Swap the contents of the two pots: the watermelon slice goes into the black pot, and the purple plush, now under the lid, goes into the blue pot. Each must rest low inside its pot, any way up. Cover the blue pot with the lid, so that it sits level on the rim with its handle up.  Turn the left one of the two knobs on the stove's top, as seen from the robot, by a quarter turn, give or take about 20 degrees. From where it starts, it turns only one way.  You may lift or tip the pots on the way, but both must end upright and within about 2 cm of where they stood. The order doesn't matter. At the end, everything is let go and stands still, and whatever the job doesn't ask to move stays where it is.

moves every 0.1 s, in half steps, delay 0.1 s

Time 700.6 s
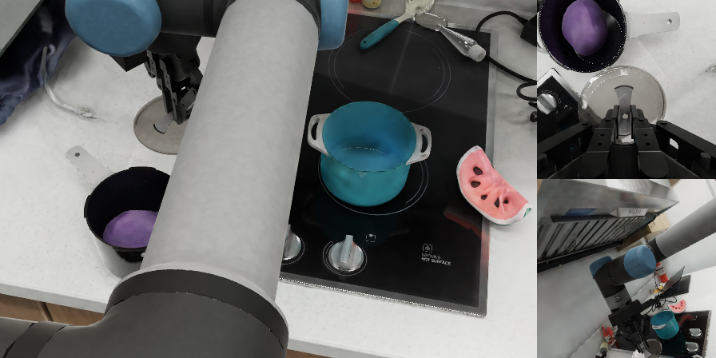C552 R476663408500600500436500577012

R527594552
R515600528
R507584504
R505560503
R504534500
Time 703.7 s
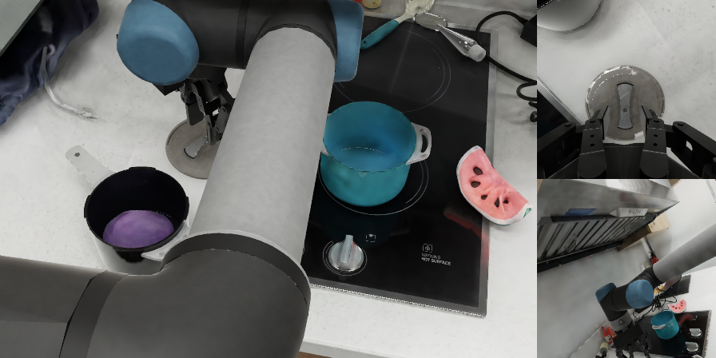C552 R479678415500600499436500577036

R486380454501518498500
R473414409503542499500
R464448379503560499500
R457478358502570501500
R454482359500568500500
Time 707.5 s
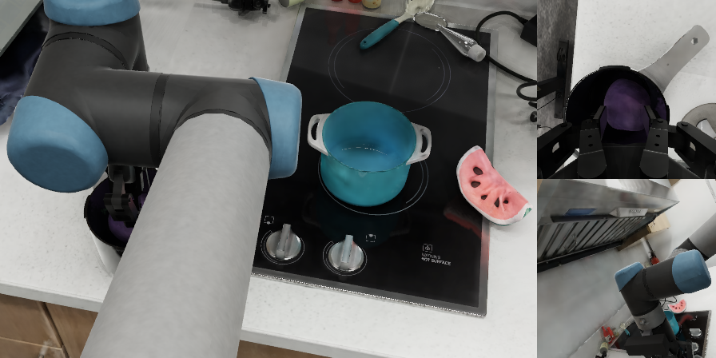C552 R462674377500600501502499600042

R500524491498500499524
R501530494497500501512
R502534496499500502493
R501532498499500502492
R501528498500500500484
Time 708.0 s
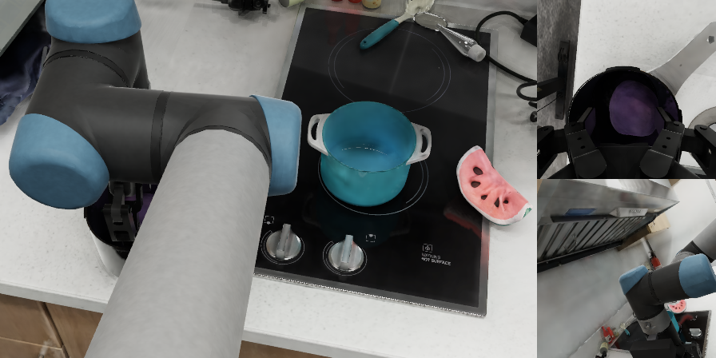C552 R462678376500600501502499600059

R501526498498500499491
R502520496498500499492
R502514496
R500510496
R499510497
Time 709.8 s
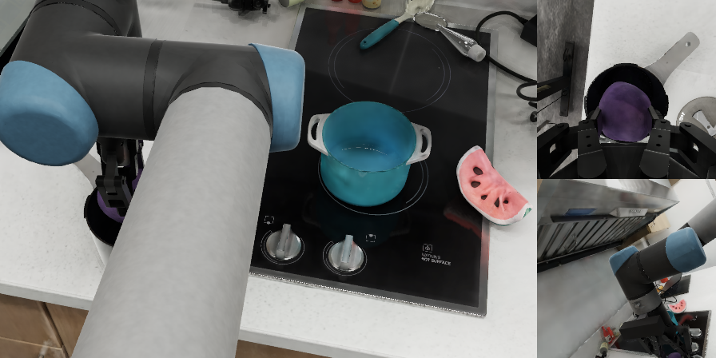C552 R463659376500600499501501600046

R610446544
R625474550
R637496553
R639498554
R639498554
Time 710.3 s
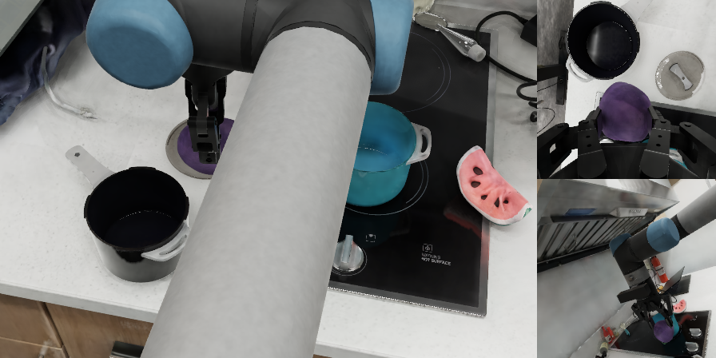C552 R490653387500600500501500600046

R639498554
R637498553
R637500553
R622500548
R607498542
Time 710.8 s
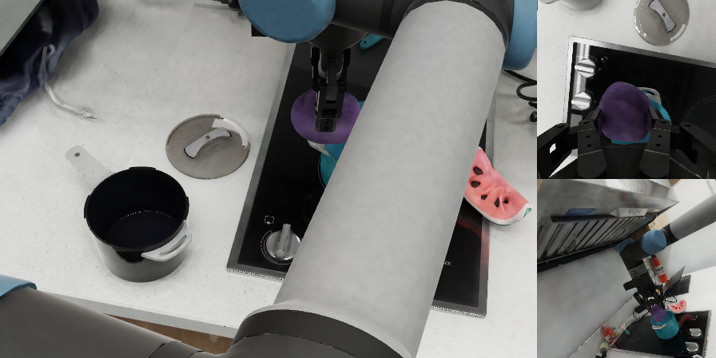C552 R521654398500600500502500600046

R573498529
R551498520
R522498509
R512496504
R502496501
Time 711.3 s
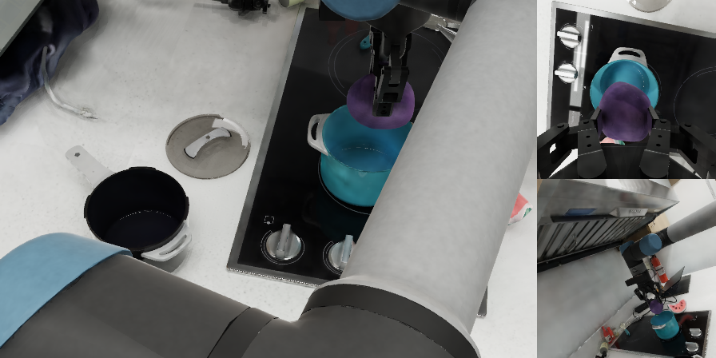C552 R531654402500600500501500600046

R502494501
R502494501
R502496501
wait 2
R498508499
R494520499
R490544497
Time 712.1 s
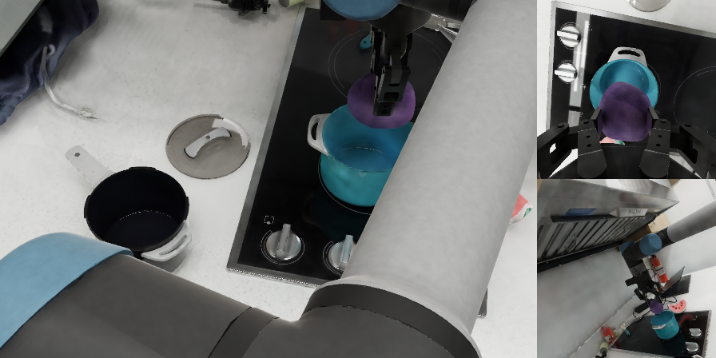C552 R531655402500600500502500600046

R489560499
R492572498
R496572500
R496564498
R496552500
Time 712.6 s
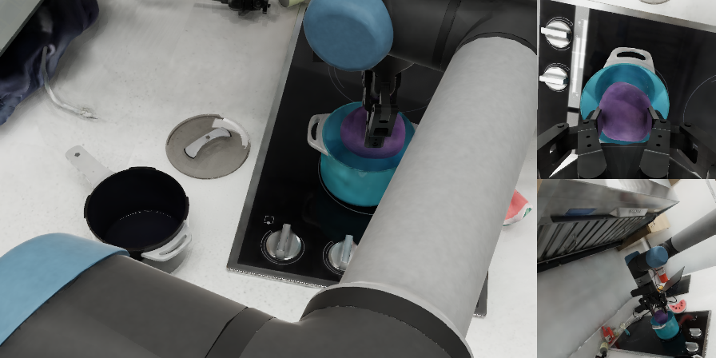C552 R530670402500600500502500600046

R496538500
R497530501
R498518499
R498510499
R497506501
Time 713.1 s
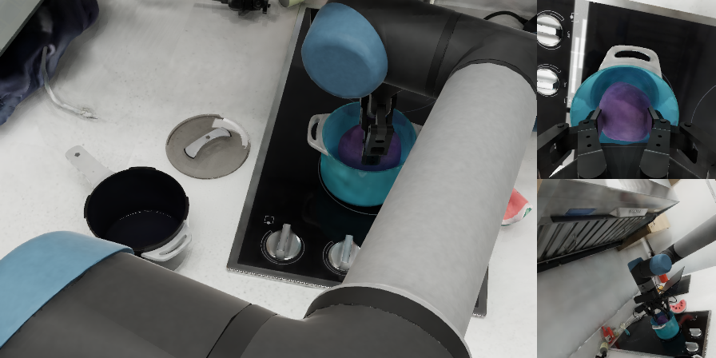C552 R530675402500600500502500600046

R497504501
R497504501
hold
hold
R498500499500500500517
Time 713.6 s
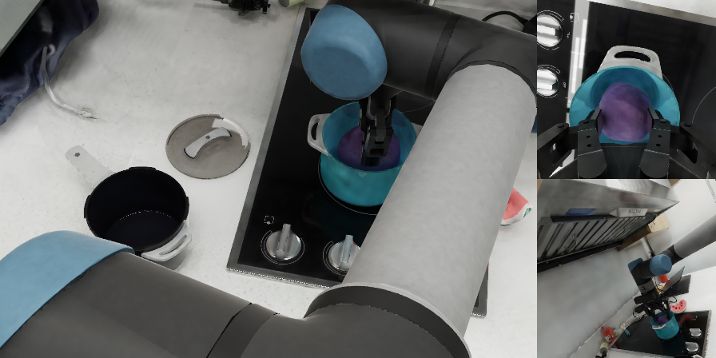C552 R530675402500600500502500600046

R498500499500500500517
R500500500500500500517
R500498500500500500514
hold
hold
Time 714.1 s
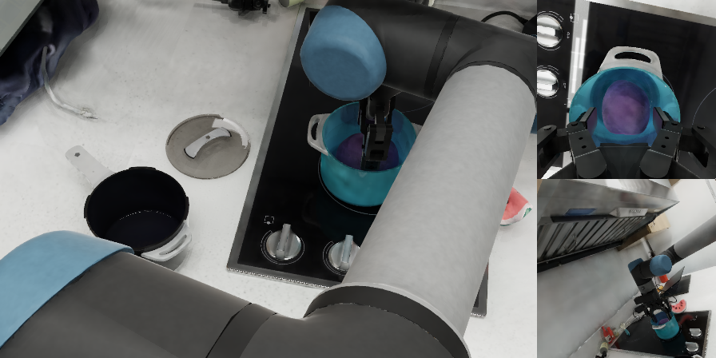C552 R530676402500600500502500600063

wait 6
R500486500
R500472500
R502438501
R504414500
R540414487500514500500
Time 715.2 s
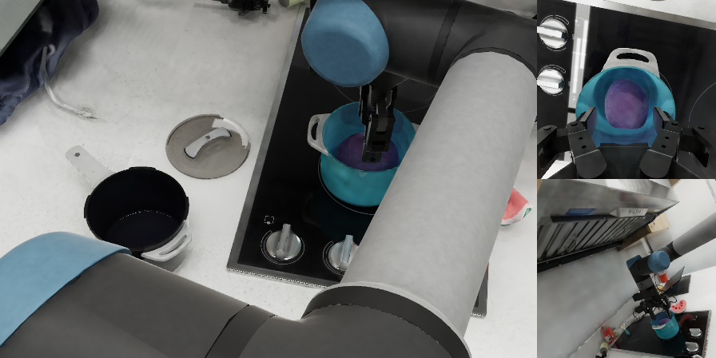C552 R530667402500600500501500600063

R578434475500528500500
R620468461500544500500
R635486458500548500500
R645502452500550500508
R644504453500550500508
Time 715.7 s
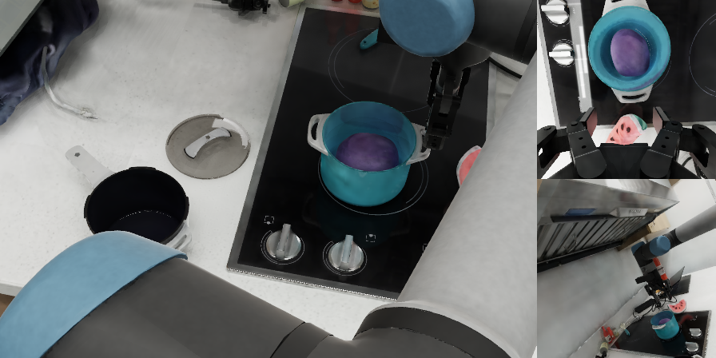C552 R553659394500600500531501595063

R628514459500546500512
R612522464500542500505
R568532477500524500500
R538536488500510500500
R510528498
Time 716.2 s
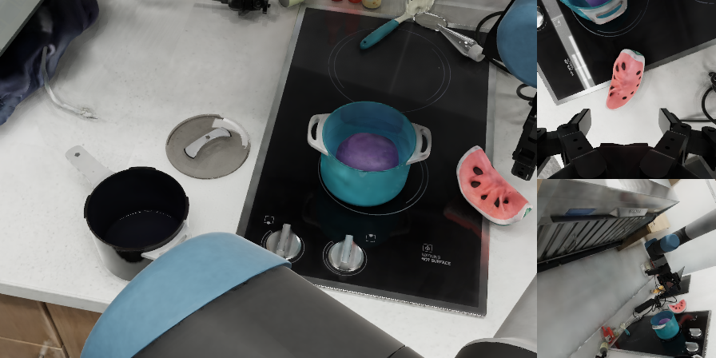C552 R574663388500600500554500584075

R507518499
R503508499
R503508499
R503508499
R503508499
R503506499
hold
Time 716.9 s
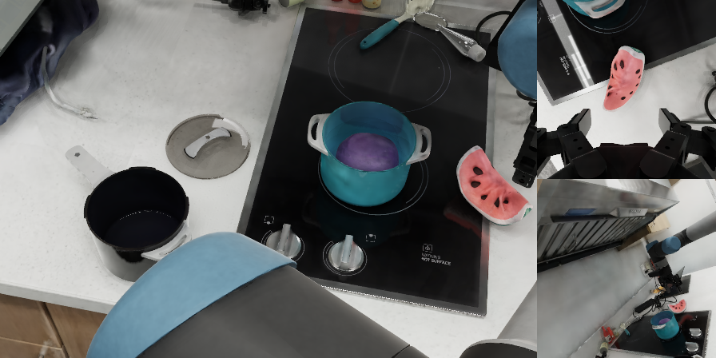C552 R574665388500600500554500584075

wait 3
R494506503500512500500
R486512506500522500500
R472530515500550500500
R463542519500568500500
R466558518500556500500
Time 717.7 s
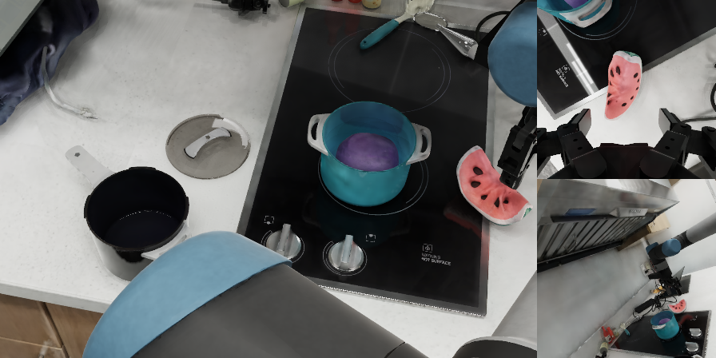C552 R571670389500600500574500568075

R476564512500526500500
R488564505
R492558503
R496544500
R496534503
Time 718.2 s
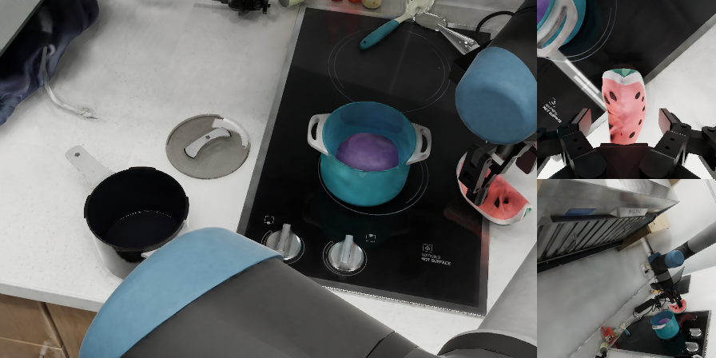C552 R568683391500600500581500559075

R496516503
R497508501
hold
hold
R496498503
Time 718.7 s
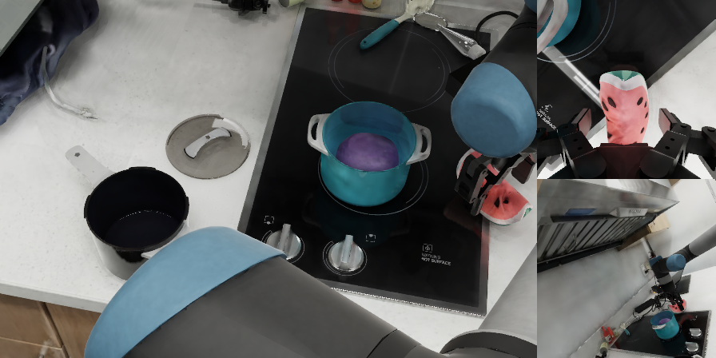C552 R568685391500600500581501559075

R497498501
hold
hold
R499496502
R499496502
R499496502
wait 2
R500498500500500500460
R500498500500500500460
R500498500500500500460
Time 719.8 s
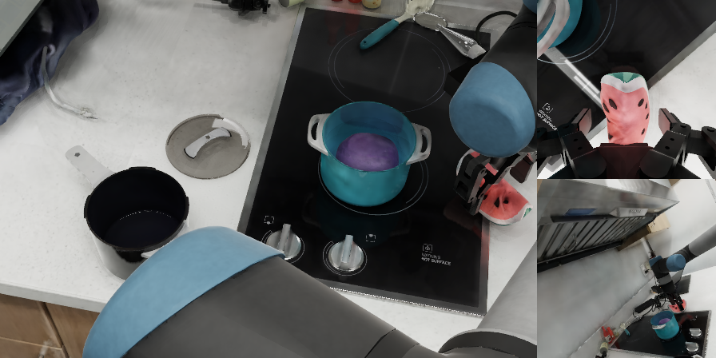C552 R568685391500600500581501559060

R502498501500500500460
R502498501500500500460
R500500500500500500460
R500502500500500500460
R500502500500500500460
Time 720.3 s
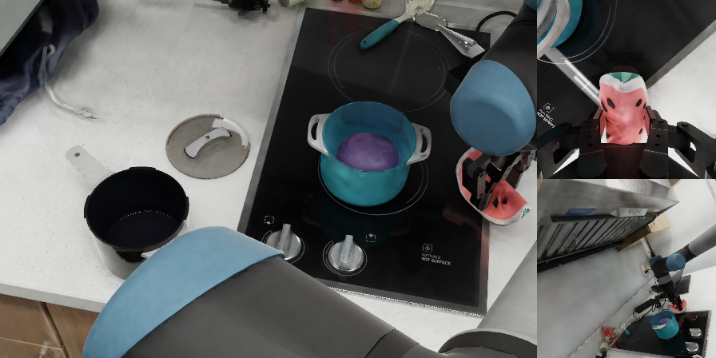C552 R568685391500600500581500559042

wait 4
R500488500
R500476500
R500440500
R500410500
R496380500
R489370499
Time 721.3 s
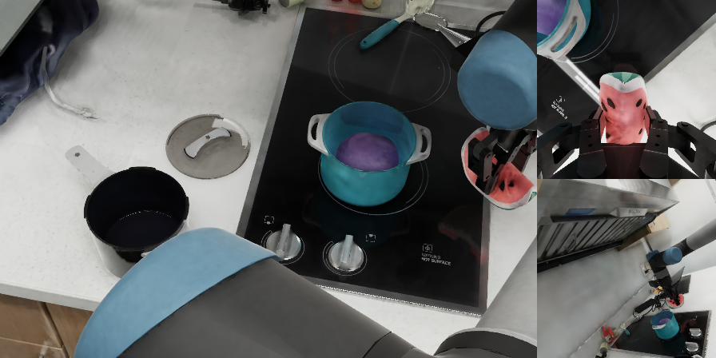C552 R568671391499600500581501559042

R448386491
R410408487
R371452480
R359478480
R350500476
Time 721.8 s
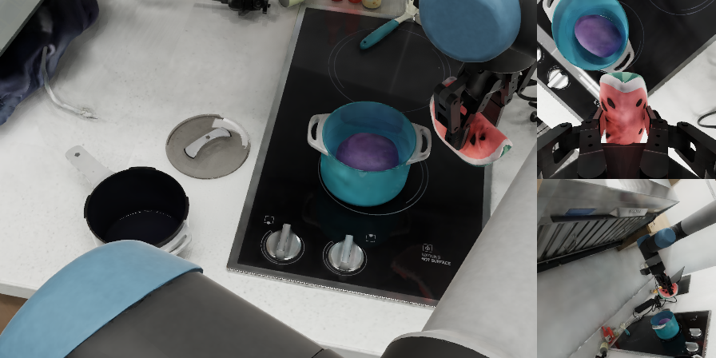C552 R548655388500600500581501559042

R351500478
R352502477
R352500477
R352500477
R352500477
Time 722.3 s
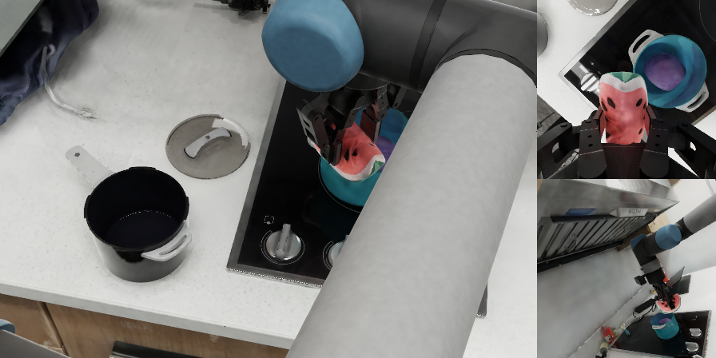C552 R515655383500600500581501559042

R352502477
R352502477
R352502477
R352502477
R367502478
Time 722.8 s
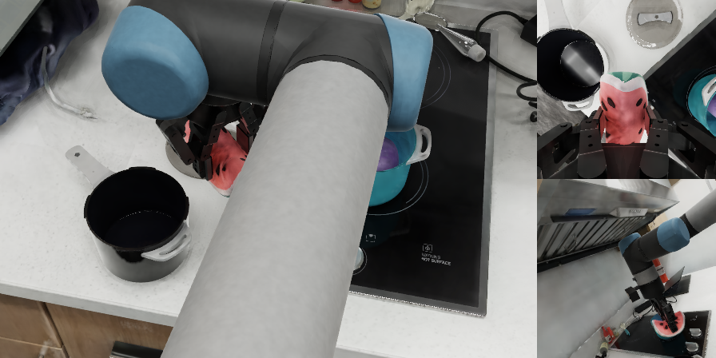C552 R481656378500600500581500559042

R381502481
R419502487
R444502491
R478500495
R488500496
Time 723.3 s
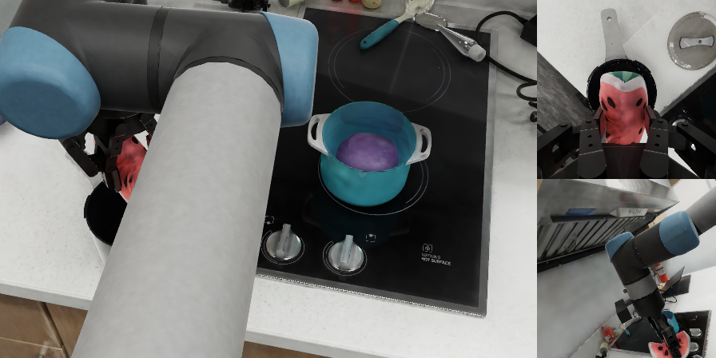C552 R463656375500600500581500559042

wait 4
R499510502
R497520505
R495546506
R495564504
R496580503
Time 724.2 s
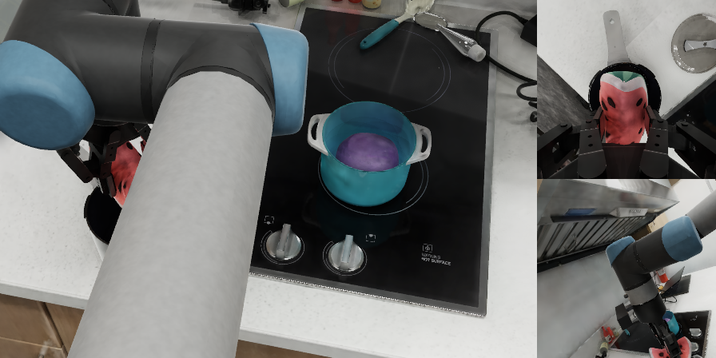C552 R463662376500600500581500559041

R499582502
R500570500
R500558500
R500540500
R500534500
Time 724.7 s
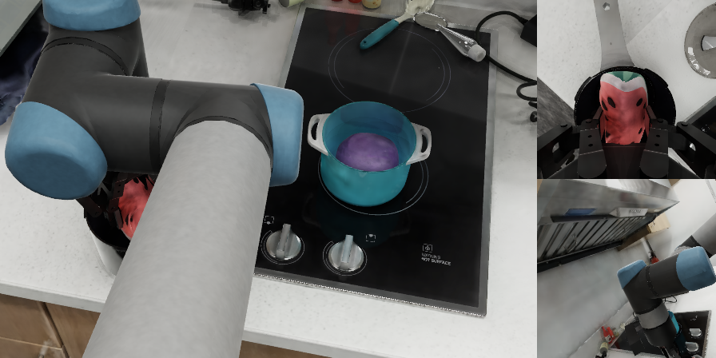C552 R462676376500600500581500559041

R500520500
R500514500
R500508500
R500506500
R500506500
R500506500
hold
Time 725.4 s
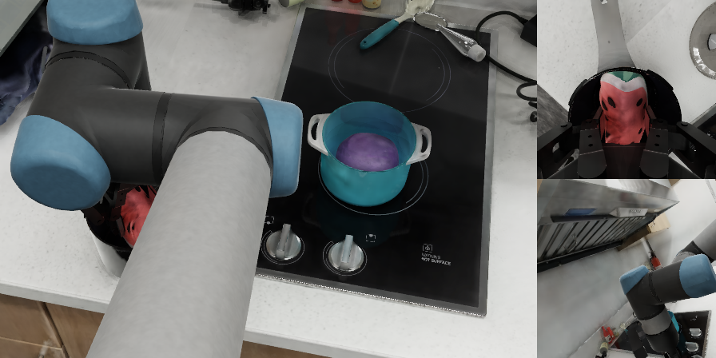C552 R462678376500600500581500559041

hold
hold
R500500500500500500517
R500500500500500500517
R500500500500500500517
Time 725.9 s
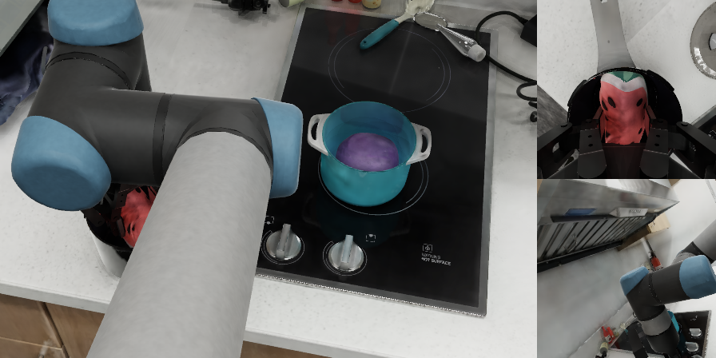C552 R462678376500600500581500559045

R500500500500500500514
hold
hold
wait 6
R500486500
R500472500
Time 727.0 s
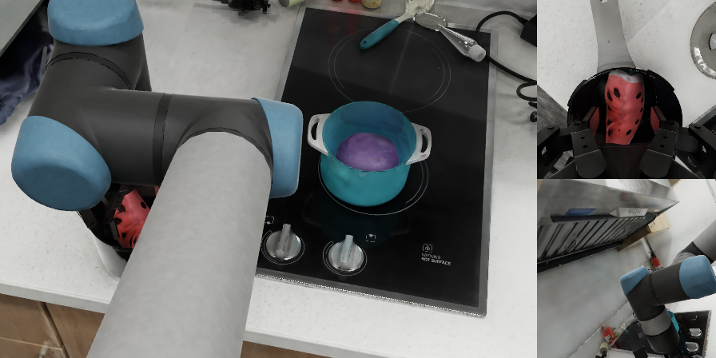C552 R462678376500600500581500559058

R502432501
R501404503
R512402524501476498500
R522422545501452498500
R534462572500418500500
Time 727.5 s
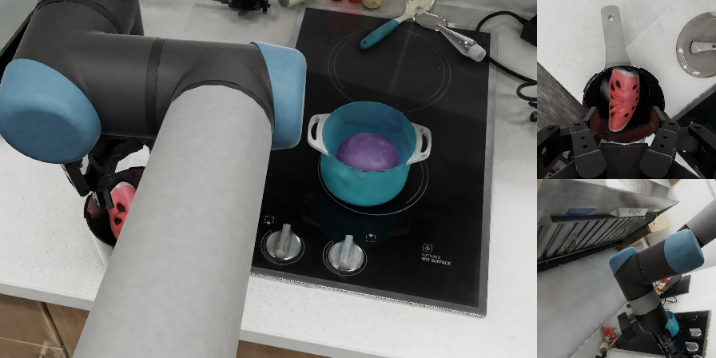C552 R464662379500600499573500569058

R540488584502404501500
R544510593500392500500
R546510594500394500500
R547512595500394500489
R547512595499394502489
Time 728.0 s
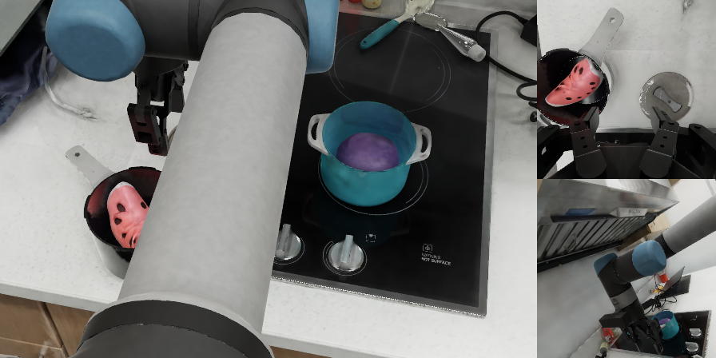C552 R473662399500600500502500600058

R545520587500394500483
R541526580500394500493
R533550562500424500493
R526568550500452500500
R514568525500484500500
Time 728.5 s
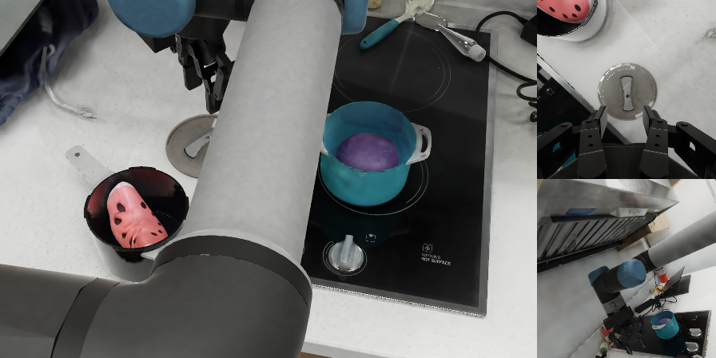C552 R480671416500600500438500579041

R510552512500494500500
R504526502
R504512500
R504502500
hold
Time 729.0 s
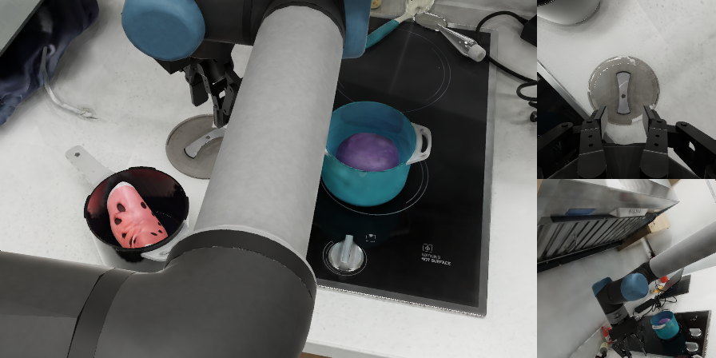C552 R482677417500600500436500577040

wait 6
R496508498
R494516495
R489532490500500500492
R487540486500500500492
R488536489500500500492
R490526493
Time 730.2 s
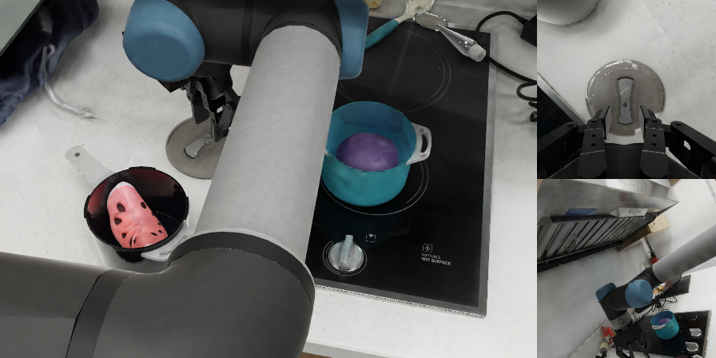C552 R480685415500600499436501577032

R495516497
R495516497
R496510500
R496504500
R496502500
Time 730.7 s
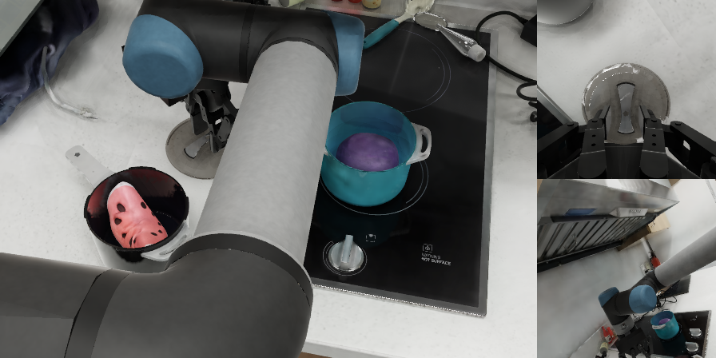C552 R480687415500600499436500577032

R496500498
R496500498
R496500498
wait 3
R498498499500500500468
R500498500500500500468
R500498500500500500468
R500498500500500500482
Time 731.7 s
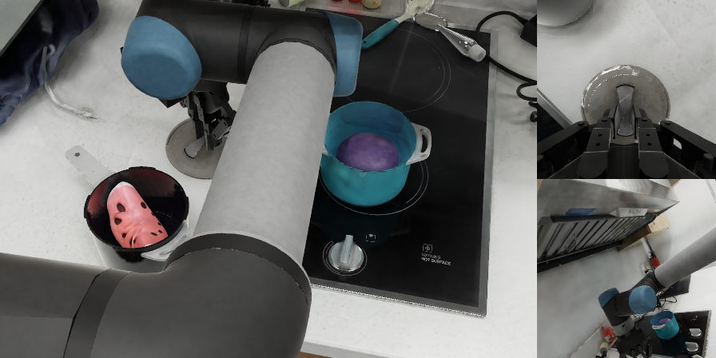C552 R480688415500600499436501577012

R500498500500500500488
R500498500500500500488
R500498500500500500488
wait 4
R500486500
R500474500
R499438502
R499414502
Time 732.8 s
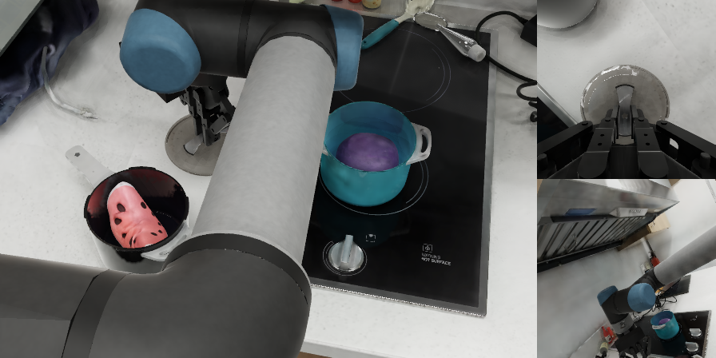C552 R479683415500600499436501577012

R506384501
R512376499
R554394492502482501490
R592420485502462501490
R632460476500446500490
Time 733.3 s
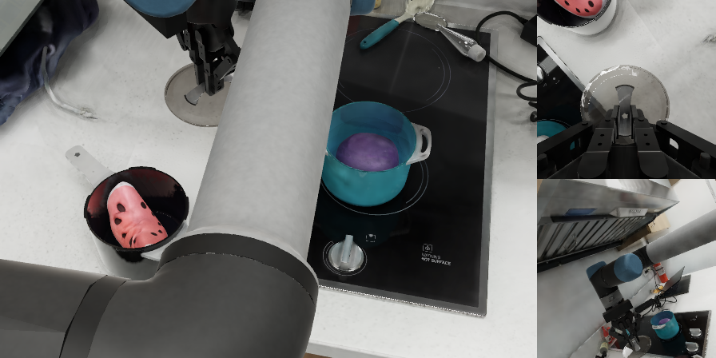C552 R487660414500600500429500571012

R640482474500446500490
R647498473500446500490
R648500471500446500490
R634500477500450500490
R618502478500456500490
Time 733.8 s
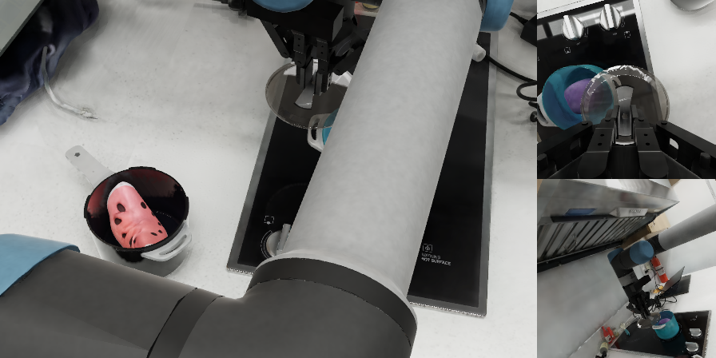C552 R519657408500600500406500535012

R581502484500470500490
R556506488500480500490
R525506495500492500490
R514504498
R504506500
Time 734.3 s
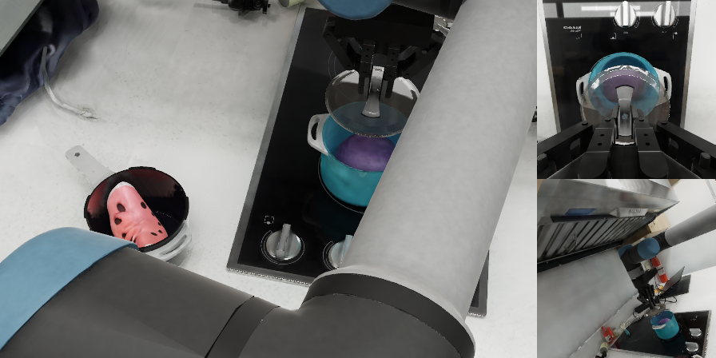C552 R530656406500600500402500520012

R503506499
R502506501
R502506501
R502504501
R501504498
hold
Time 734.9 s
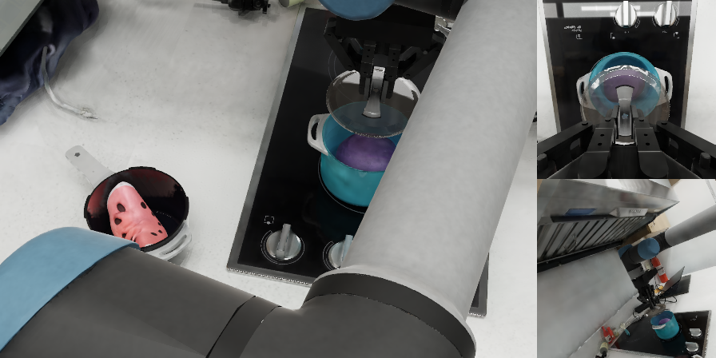C552 R530657406500600500402500520012

hold
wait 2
R498512495
R498522487
R497536480
R498540478
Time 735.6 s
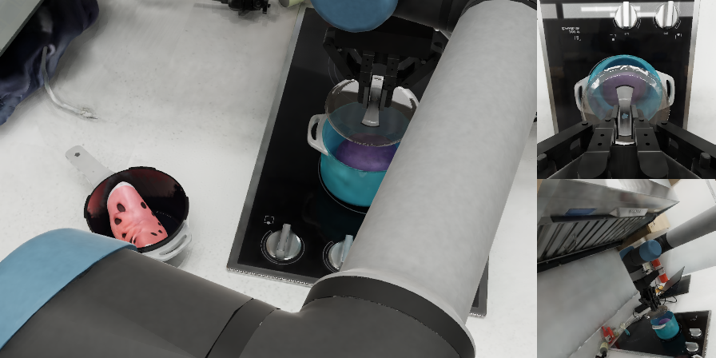C552 R530661404500600500402500520012

R498536486
R498528495
R500518500
R500518500
R498512499
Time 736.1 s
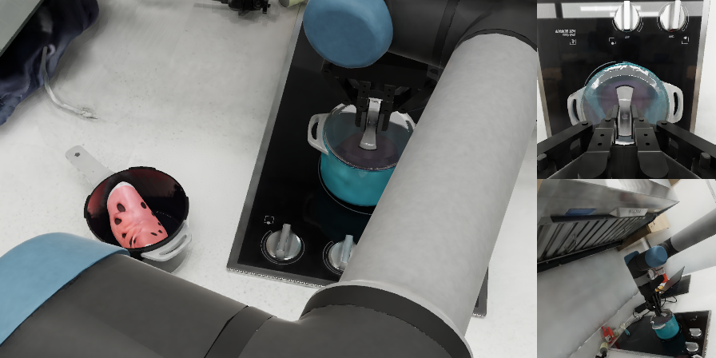C552 R530667402500600500402500520012

R498506499
R498506499
R498506499
R498506499
R498506499
R498506499
R498504499
R498506499499500502520
R498506499499500502520
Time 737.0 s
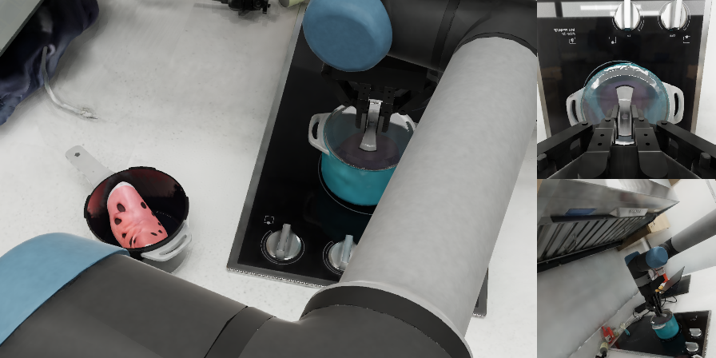C552 R530667402500600500402500520012

R498506499499500502520
R498504499498500499512
hold
hold
hold
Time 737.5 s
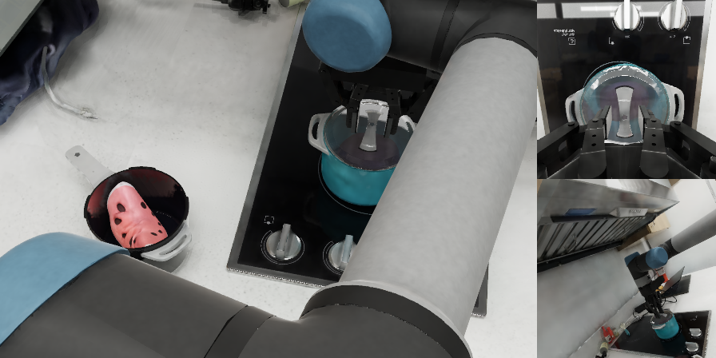C552 R530668402500600500402500521031

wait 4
R500490500
R500480500
R494456495
R489436490
R462450460
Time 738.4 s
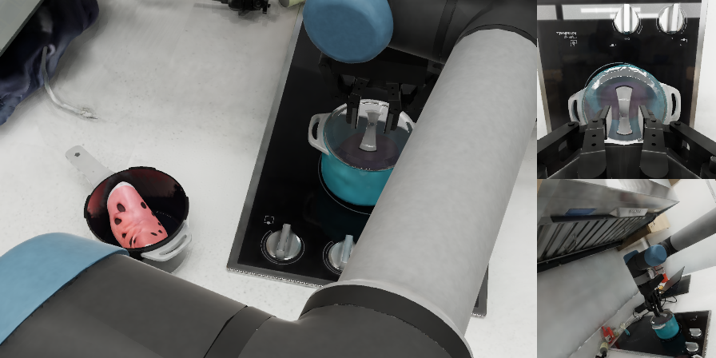C552 R529663401500600499402500521031

R439478434
R417506409
R415508408
R422508416
R433506429
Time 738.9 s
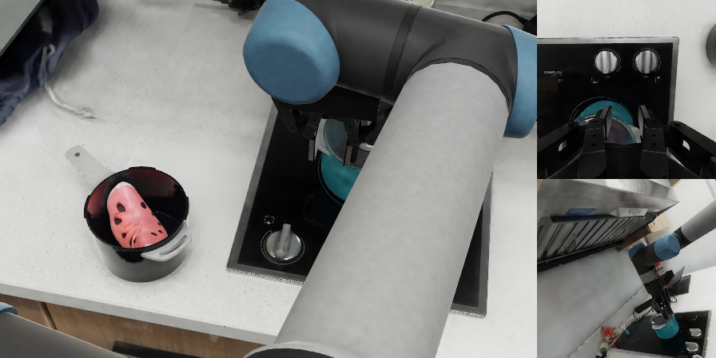C552 R513663383500600499402500521031

R455500452
R469498468
R486494488
R493492496
R499492502
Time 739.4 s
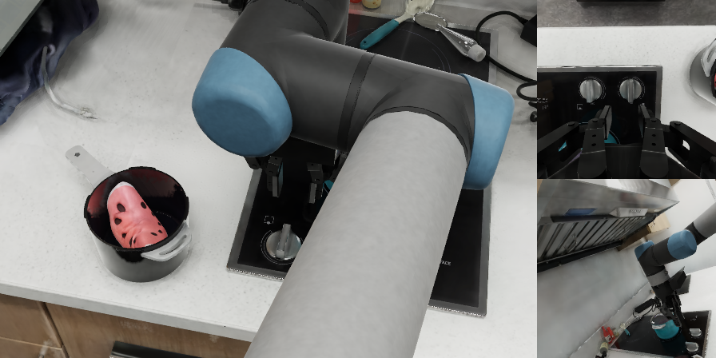C552 R507665376500600499402500521031

R500492500
R499492502
R499492502
R499494502
R500494500
R500496500
